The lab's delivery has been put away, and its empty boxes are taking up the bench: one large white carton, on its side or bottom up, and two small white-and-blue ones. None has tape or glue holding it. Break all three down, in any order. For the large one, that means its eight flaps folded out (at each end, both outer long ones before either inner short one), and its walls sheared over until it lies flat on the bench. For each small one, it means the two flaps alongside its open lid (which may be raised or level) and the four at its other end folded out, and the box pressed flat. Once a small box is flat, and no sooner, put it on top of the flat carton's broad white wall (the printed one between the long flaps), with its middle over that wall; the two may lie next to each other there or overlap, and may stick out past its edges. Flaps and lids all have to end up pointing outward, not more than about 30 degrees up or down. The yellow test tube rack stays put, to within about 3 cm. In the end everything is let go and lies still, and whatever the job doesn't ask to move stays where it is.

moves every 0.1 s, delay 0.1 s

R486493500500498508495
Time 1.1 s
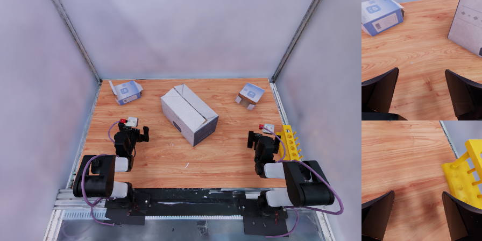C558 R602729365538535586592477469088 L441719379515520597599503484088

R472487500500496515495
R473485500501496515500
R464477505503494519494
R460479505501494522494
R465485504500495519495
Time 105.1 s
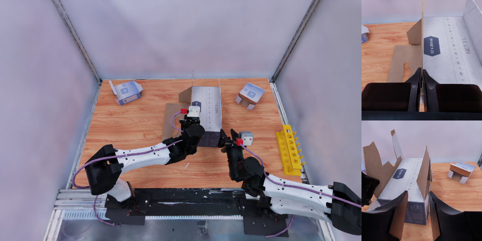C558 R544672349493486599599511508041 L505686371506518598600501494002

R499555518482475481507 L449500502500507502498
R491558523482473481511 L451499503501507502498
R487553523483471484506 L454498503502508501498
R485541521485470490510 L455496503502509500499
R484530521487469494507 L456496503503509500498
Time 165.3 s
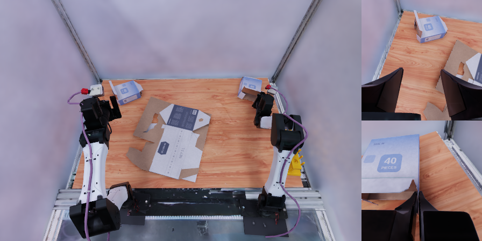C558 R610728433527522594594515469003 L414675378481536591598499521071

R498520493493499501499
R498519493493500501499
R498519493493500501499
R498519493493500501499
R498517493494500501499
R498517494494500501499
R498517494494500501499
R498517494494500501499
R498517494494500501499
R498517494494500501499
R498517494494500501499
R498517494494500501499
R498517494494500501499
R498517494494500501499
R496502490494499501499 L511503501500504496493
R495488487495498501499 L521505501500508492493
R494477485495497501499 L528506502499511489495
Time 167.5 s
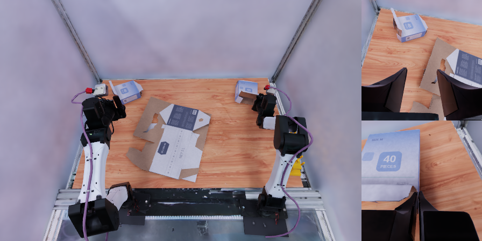C558 R604728427512533594598514483003 L425675380501537593598483506055

R456448484511468499499 L558521500496522475493
R457445481513468500499 L558517500497522475489
R458441480514468500499 L558513501498522475493
R460437479516468500499 L558510501499522476489
R462434476518468499499 L558509500499522476493
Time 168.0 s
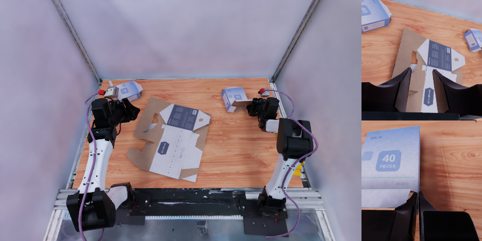C558 R590729417477538589597518517003 L444682381531537588590458486040

R473434486520476499499 L543506498500516482489
R474430486522476498499 L542504498500516481493
R474427486523475498499 L543503497501517481495
R481428491524480498499 L536503498501514484495
R488429500524487498499 L525504496500511489495
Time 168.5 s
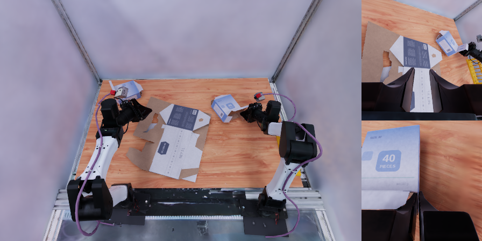C558 R579728406450538577586525544003 L458684382553529580575441472028

R487432495524485498499 L525505493496511489500
R483436484523480498499 L532508490493515488500
R486437487523482498499 L530511490493514490500
R484436482524479498499 L533516488489516489500
R483439478524476498499 L534515486488516488500
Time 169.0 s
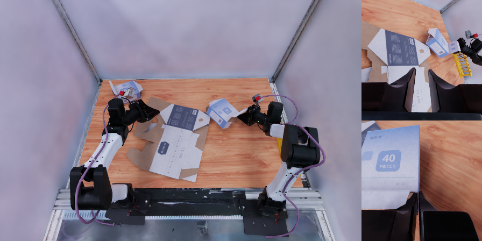C558 R573723398435534568576526560003 L467688382565526571564431467024

R485444481523480498499 L529512488490514490500
R485447478523479498499 L533514486488516489493
R486450476522478498499 L534513485488517489493
R487452472522477498499 L540514485487520487491
R488453471521477499499 L543515484485521486495
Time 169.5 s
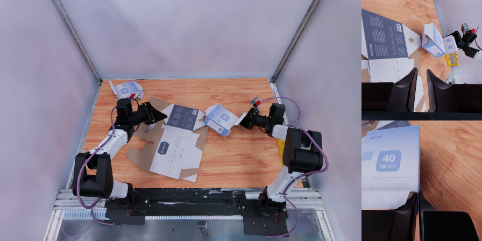C558 R568720387420530552560525576003 L477695379577529557552420470018

R490454472521478499499 L543512485485521485493
R490456473521478500499 L542507486486521485500
R491455476522478500499 L541504486487521484495
R491455476523479500499 L541504486487522484500
R494458484521484501499 L529499488491517487500
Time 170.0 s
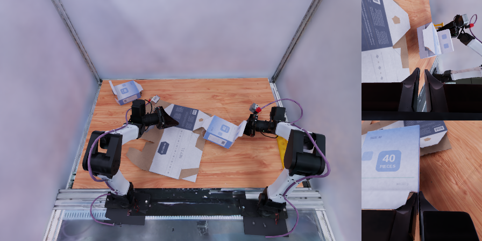C558 R564718374410528533539524589003 L492705376591526533534408481009

R495466491518490502499 L527498488492516488500
R497472499515494502499 L523495488493514489500
R499474506515497502499 L524496489493515489500
R500473511515498502499 L519497489494512492500
R501472514516499502499 L515498490494511493493
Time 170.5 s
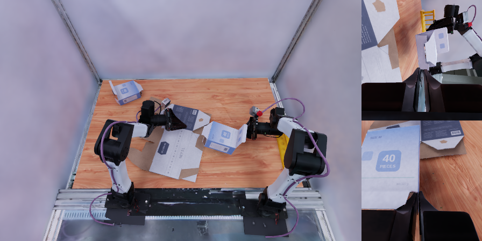C558 R563715368406526524529520593003 L502709374597518517521403489007

R501473514515499501499 L513495491496510493493
R501478511512500500499 L513496492496510493500
R500483507509500500499 L513499491496510494500
R500488504506500499499 L511499490496509495500
R500495502 L510497491496509495500
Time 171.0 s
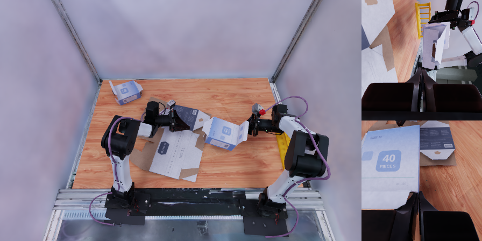C558 R563709371406521526528508596003 L506711373599514509514401494000

L510497491496508495500
R501504500 L509498492497508495500
R501504499 L507498492498507497500
R501504499 L504496493499506497500
R500504499 L502495494500505498500
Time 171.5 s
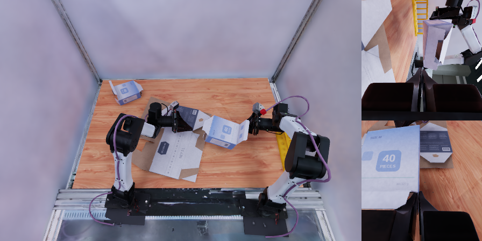C558 R563707372406521526528506596003 L509712372599510504510401497000

R500504499 L502495494500504498500
R500504499 L502497494499504499500
R501504500 L502497494499504499500
R501504500 L501499496
R501504500 L500500497
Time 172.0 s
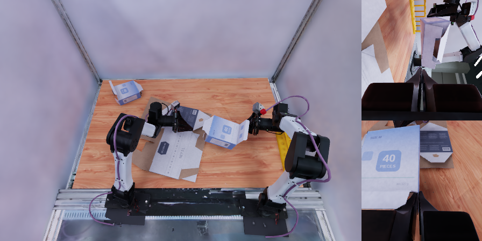C558 R563707371406521526528507596003 L509710371600509501509400496000

R501504500
R501504500
R501504500 L500502501
R500504500
R500503500
